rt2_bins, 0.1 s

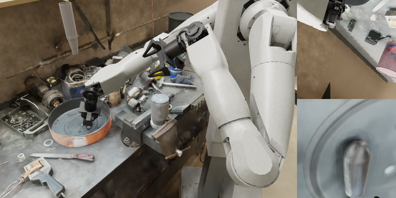R 714 116 58, 22 -17 -96, 97 17 19, 34. L 404 210 431, 79 -3 -61, -30 84 -44, 89. Camera 322 976 833, 9 -80 -59, -99 -11 0

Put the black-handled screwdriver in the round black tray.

0 128 128 140 128 128 128 155 128 128 128 128 128 128 3
